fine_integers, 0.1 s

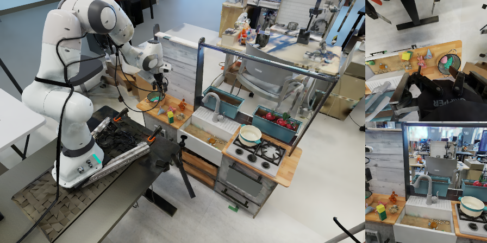R 583 90 339, 0 0 -100, 15 99 0, 84. Camera -171 -677 1152, 56 42 -71, 60 -80 0
58341,8988,33929,-2313,-31324,-35,8405

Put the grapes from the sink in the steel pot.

done
